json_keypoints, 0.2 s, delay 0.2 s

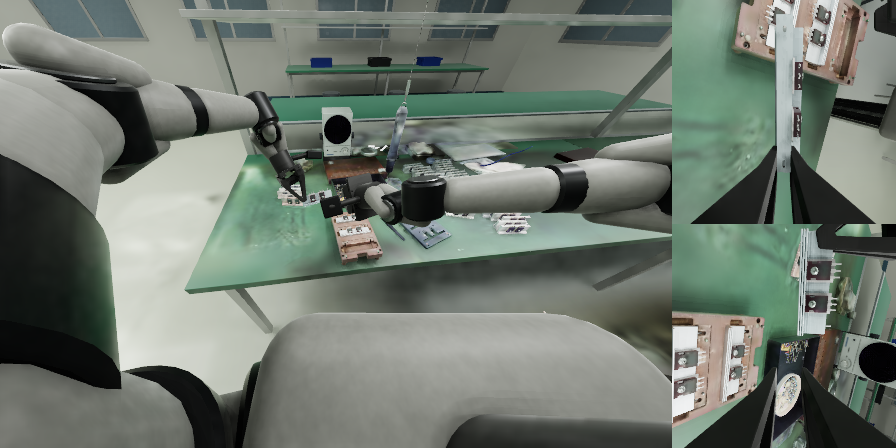R 471 31 150, 65 44 -62, 57 26 78, 18. L 504 156 131, -34 -44 -83, -79 -35 51, 9. Base. Camera 62 59 475, 70 0 -72, 0 -100 0
{"right": {"points": [392.9, -20.9, 223.9, 460.6, 26.5, 134.9, 482.1, 36.2, 164.4]}, "left": {"points": [545.1, 208.9, 230.4, 492.8, 151.3, 137.9, 515.4, 161.3, 123.3]}, "base": [0.0, 0.0, 0.000]}

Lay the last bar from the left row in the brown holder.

{"right": {"points": [399.0, -16.1, 215.3, 468.4, 33.2, 128.4, 489.9, 42.8, 160.1]}, "left": {"points": [541.3, 200.7, 232.6, 489.8, 142.3, 140.7, 505.1, 149.4, 129.9]}, "base": [0.0, 0.0, 0.001]}
